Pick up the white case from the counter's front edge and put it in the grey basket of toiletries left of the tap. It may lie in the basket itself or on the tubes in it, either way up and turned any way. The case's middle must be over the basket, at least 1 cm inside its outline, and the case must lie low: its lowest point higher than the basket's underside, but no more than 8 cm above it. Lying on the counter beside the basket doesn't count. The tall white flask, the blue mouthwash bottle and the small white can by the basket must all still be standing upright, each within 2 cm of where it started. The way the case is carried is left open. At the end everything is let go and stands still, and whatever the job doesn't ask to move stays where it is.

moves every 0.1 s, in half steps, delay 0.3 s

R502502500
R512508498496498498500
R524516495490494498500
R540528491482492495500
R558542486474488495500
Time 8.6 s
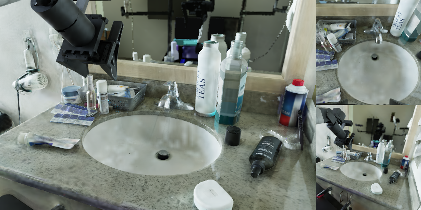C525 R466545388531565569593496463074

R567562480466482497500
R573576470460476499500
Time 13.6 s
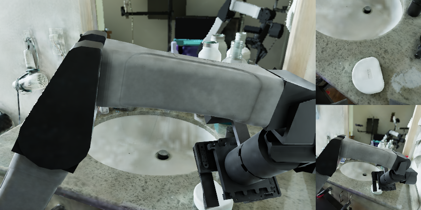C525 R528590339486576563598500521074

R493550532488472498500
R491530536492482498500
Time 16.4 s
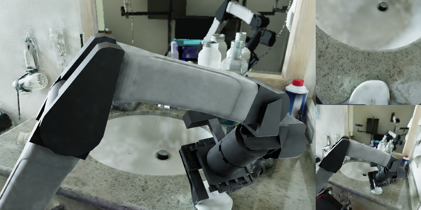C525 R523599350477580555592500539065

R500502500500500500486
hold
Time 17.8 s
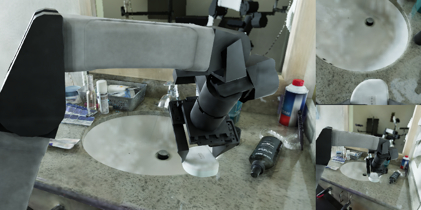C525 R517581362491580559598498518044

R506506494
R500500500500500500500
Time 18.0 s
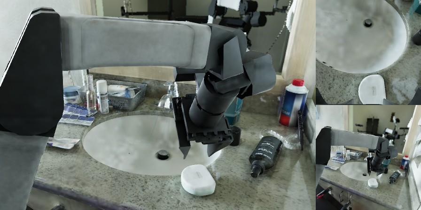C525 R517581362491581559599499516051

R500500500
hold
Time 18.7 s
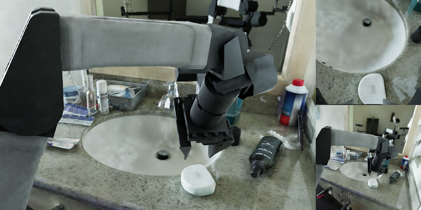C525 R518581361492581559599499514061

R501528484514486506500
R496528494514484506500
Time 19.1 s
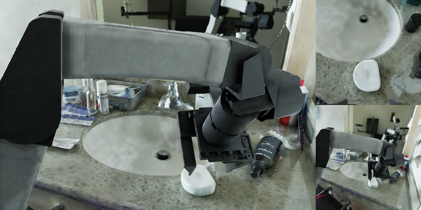C525 R522584351493578562599498513074

R496526490510490508500
R496522494510492506500
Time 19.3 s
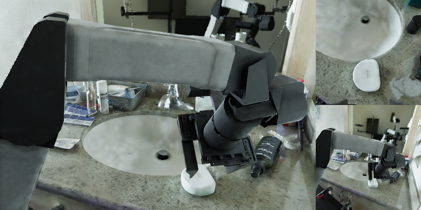C525 R522585352490576564598498517074

R494520498510492506500
R494520496510492506500
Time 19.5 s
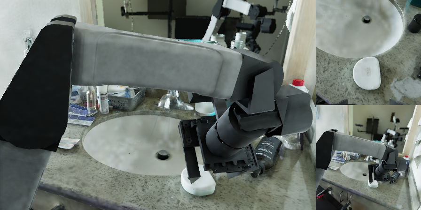C525 R523587349489575565598499518074

R496520496508492506500
R494520498508494508500
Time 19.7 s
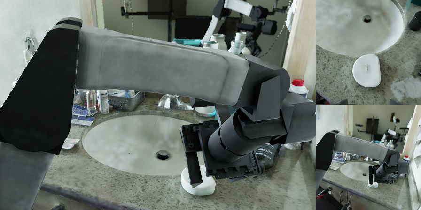C525 R523587349488574566598499519074

R492514504506494506500
R492510508506496506500
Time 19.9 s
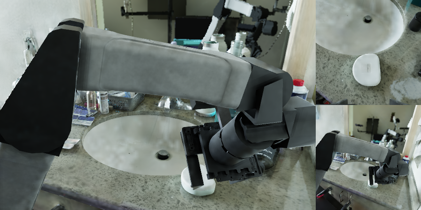C525 R524588348488574566598498520074

R492508508506496506500
R492506508506496506500
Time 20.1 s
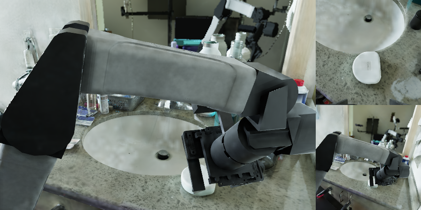C525 R524589347487573567598499521074

R492508508506496506500
R494506506504498504500
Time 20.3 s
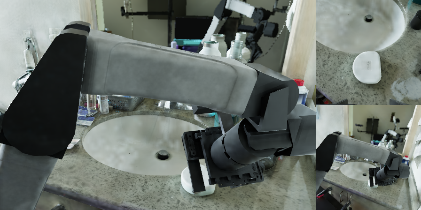C525 R524589347487573567598499521074

R498504504
hold
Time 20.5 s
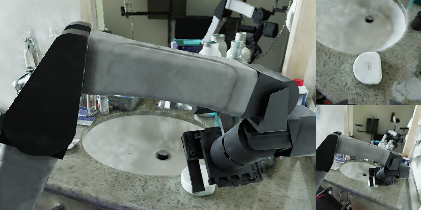C525 R523590347485572567598500522074

hold
hold
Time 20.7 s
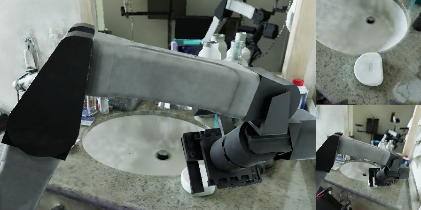C525 R523590348484572568597501522074

hold
R493524516
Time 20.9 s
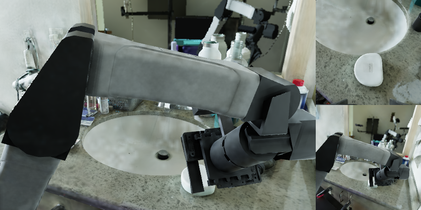C525 R523590348484571568597500522074

R489546534
R489552544
R496538554500500494500
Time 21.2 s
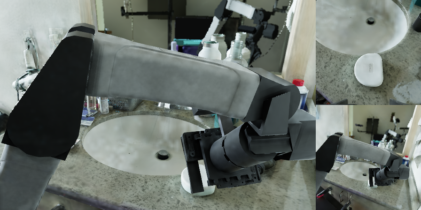C525 R522591348484571568597501522074

R508512554502502488500
R512498550502504488500
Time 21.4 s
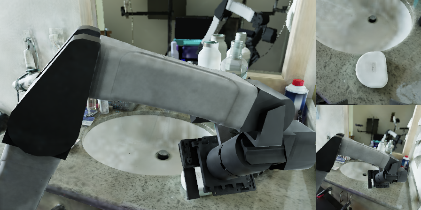C525 R519597350480571567597506523074

R511494538502502490500
R507494544502500492500
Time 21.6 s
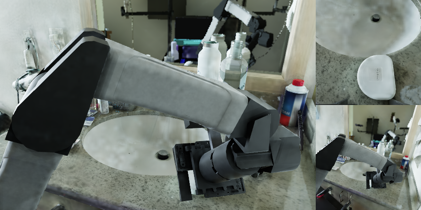C525 R518600354480571567597505523074

R501494544502500494500
R499494536
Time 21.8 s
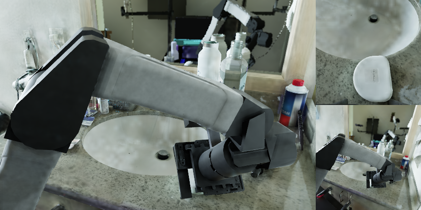C525 R519600356482572567598504522073

R501494524
R499494524
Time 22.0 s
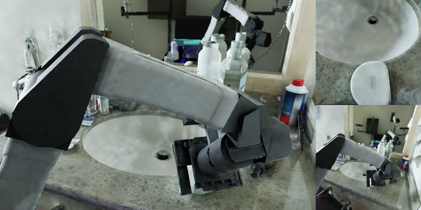C525 R519600359482572567597502523073

R497494528
R497494532
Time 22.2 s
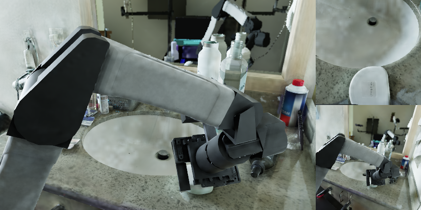C525 R519600360483572568598503522073

R495496538500496494500
R495496534502496494500
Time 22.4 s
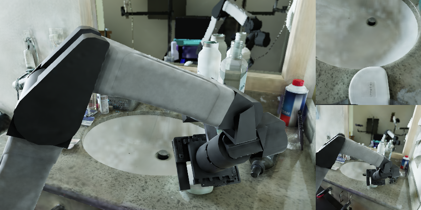C525 R519600360483572568598504520073

R497494522
R500494512
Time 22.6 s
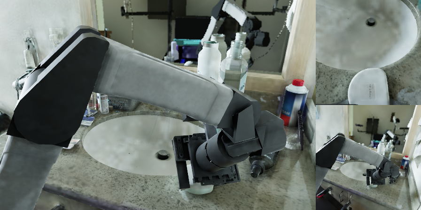C525 R518600362483572568598503521073

R500494508
R500494508
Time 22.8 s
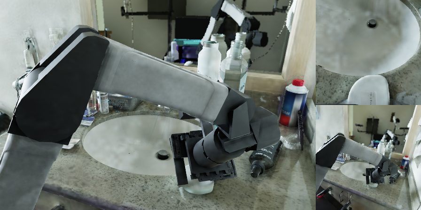C525 R518600364483572568597502523073

R500494508
R500494508
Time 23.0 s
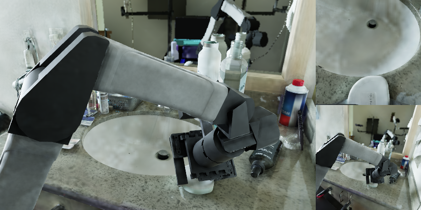C525 R518600364483572568597502523073

R502494508
R502494506
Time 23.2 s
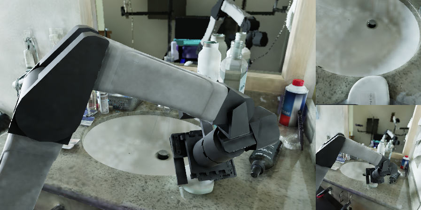C525 R518600364483572568598502522073

R500496506
R500494500
